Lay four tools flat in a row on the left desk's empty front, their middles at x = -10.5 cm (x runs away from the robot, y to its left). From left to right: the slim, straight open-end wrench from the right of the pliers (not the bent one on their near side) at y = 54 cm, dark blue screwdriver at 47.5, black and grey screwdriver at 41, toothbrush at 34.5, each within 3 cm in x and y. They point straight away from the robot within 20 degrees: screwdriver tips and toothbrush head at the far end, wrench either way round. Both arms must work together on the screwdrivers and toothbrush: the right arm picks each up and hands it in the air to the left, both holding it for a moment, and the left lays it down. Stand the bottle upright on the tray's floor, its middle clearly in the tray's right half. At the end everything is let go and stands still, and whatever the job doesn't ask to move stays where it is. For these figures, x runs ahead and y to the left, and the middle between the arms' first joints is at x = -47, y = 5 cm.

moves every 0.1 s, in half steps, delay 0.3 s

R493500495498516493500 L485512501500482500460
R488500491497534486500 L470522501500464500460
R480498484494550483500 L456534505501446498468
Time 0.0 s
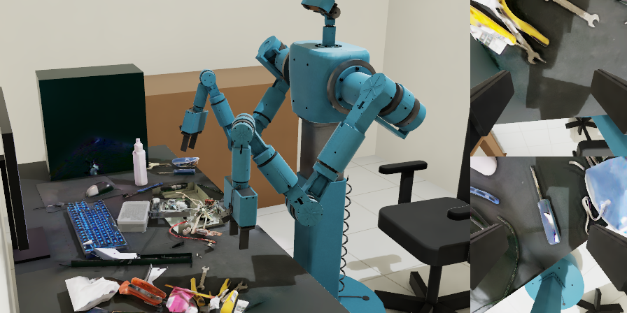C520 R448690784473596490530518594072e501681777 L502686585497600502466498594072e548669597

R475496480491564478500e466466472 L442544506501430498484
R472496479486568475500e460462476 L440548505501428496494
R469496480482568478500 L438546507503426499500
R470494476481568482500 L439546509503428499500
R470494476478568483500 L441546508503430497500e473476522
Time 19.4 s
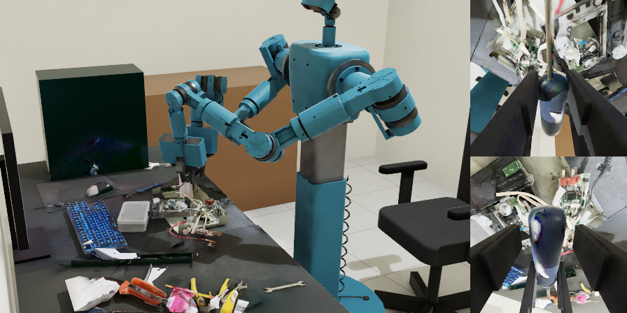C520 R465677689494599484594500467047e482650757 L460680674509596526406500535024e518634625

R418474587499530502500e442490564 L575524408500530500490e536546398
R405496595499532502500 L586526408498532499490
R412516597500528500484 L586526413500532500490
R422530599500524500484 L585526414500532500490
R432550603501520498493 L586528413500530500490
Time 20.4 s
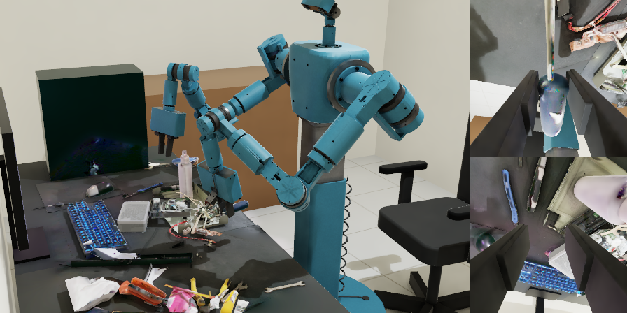C520 R432678732488598487575500434032e468656787 L496690630520596518436499577024e539652588

R480580554 L580534412500520500490
R489566524 L581534409500518500490
R497534507 L573542418500518500490
R501508503e507506494 L565552424499516497490
Re505504491 L540560455499508497490
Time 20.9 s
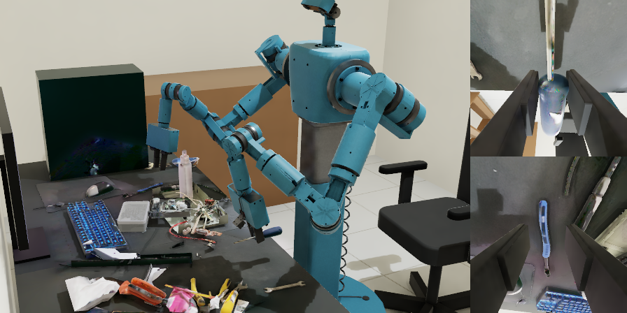C520 R424700752488598487572500431032e475670804 L518698606524596512456500590024e559659571

L520564480
L510548495
L504530500
L500514500
hold
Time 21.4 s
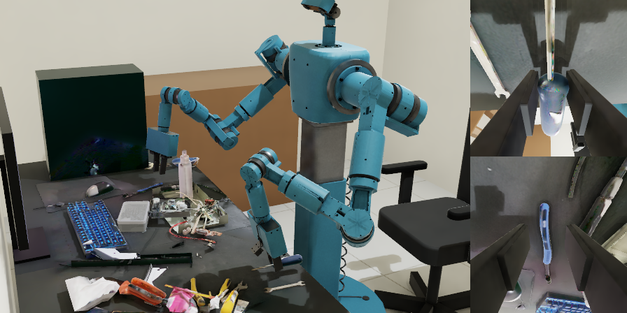C520 R424703752488598487572500431032e476671804 L529712593525596510465499593024e576663562

hold
hold
R492528499 L500500500500502500520
R482556497 L500500500500502500520
R488558498 L501500498500500500514
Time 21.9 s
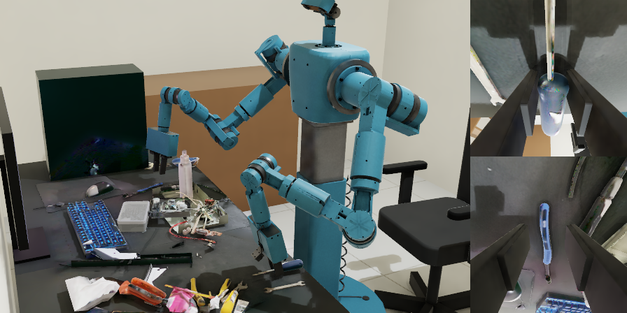C520 R424703752488598487572500431032e477672805 L529715593526596510464500593024e577664563

R495550496
R499528497 L493474497
R502506501 L487448495
L483444494
L483448494
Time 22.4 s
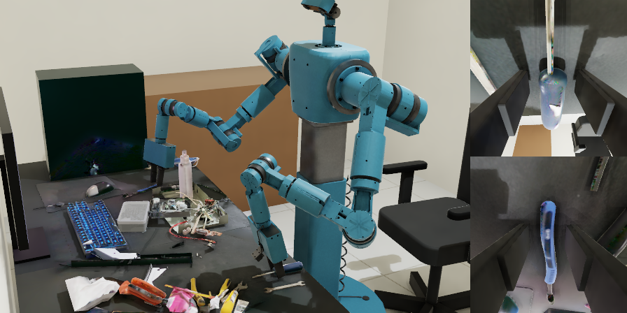C520 R421714751488598487572499431032e479674806 L529714593526596510465500594043e576663562

L491470496
L496492499
hold
hold
R500502500
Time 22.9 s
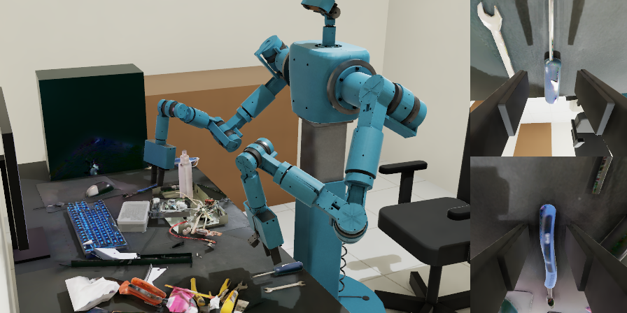C520 R421715751488598487572499431032e479674806 L526703591526596510465500594043e571658561

R500504500
R498504499
R500504500
R500504500
R500504500
R500504500
R500506500
R500506500
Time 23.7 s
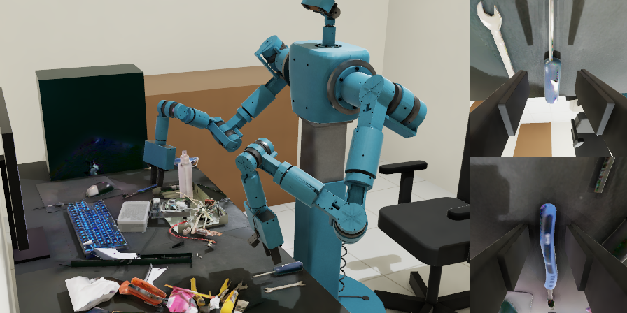C520 R421716751488598487572499431032e480674806 L526703591526596510465500594043e571658561

R499506502
R500500500
R500500500
R500500500
R502498501
R502498501
hold
R500498500500500500468
R500498500500500500468
R500500500500500500481
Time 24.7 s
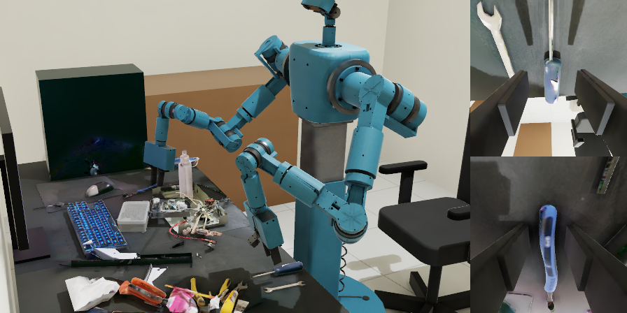C520 R421716751488598487572500431032e480674806 L526703591526596510465500594043e571658561

R500500500500500500490
R500500500500500500490
R499500502500500500490
R500474500 L481496523499494504500
R500448500 L462490544498490506500
R504418484499496502490 L442482568496486509500
R509398471500492500490 L427478586496478511500
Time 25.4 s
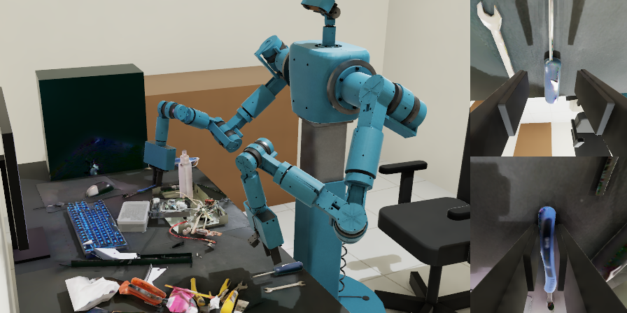C520 R421716752489599488572500431011e479674805 L525703592525596510464500593043e570658562

R515404442500484500490 L422476595496478511500
R522416419499480502490e484460417 L419476596494480511500
R532426409497478501490e494462412 L419472596495478509500
R538432403498476499490 L420468594497476507500
R543440407500478500490 L422462595499476504500e426482596
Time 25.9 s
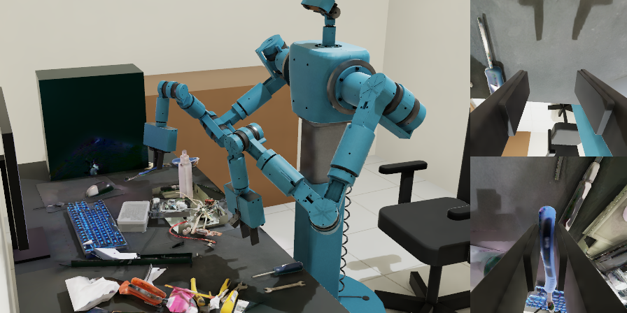C520 R424694743490599487578500437011e472665796 L508698612515598509447500585043e554660576

R548448405499478502490 L423460593500472500500e427474599
R559462405499480502490 L422454595505470498500
R567472406500484500490 L424450589506470496500
R573486408500486500490 L424448585508470495500
R579496410500488500490 L423444586510470495500
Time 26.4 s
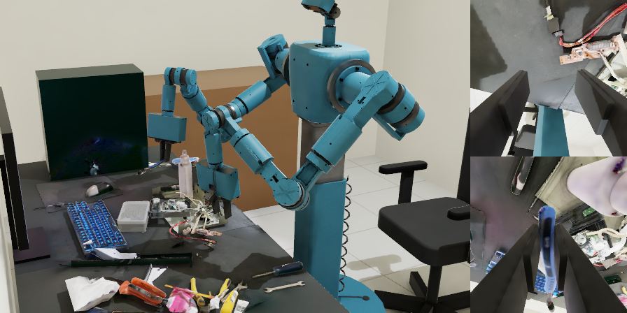C520 R436678718492598484589500455011e472654775 L487689637510599510427501568043e534654599

R582508418500490500490 L426444583510468495500
R582516424500492500490 L429448582511468493500
R564516443e516496480 L446458565508476496500e469424531
R544512461500496500490e500490496 L462468545505484498500e479436511
R519508484 L479484516503492499500
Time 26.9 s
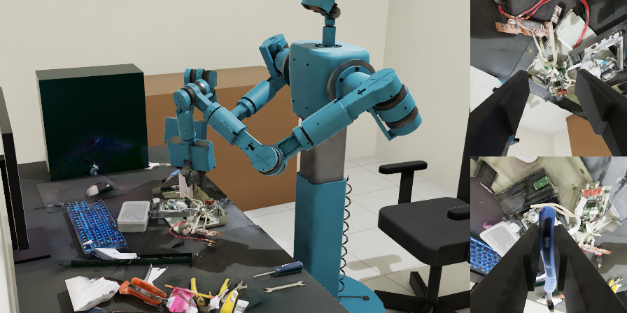C520 R456676694493598484594500465011e481651759 L466676660510597521410500543043e520638618

L496496500
hold
hold
hold
L504518508
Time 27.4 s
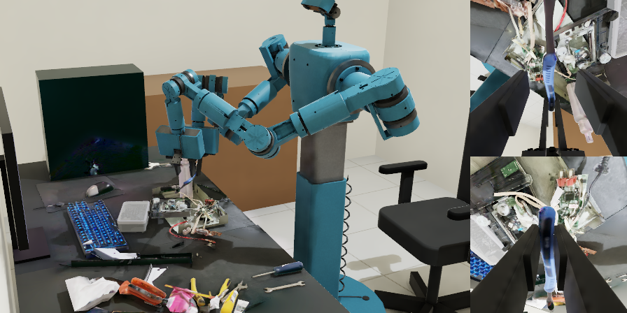C520 R465679687495599484595500467011e483650756 L459670668509596526406500533043e516627623

L507538515
L510544519
L510540519e506518489
L505522508500502500460e501502485
L501506496497502501460
L500500500500500500470
L500500500500500500486
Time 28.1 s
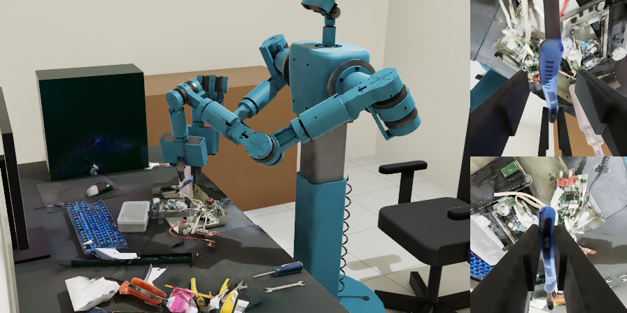C520 R465679687495599484595500467011e483650756 L461679673509596527406500533036e517632623

L500500500500500500486
L500500500500500500486
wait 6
R500500500500500500522
R500500500500500500522
R500500500500500500514
hold
hold
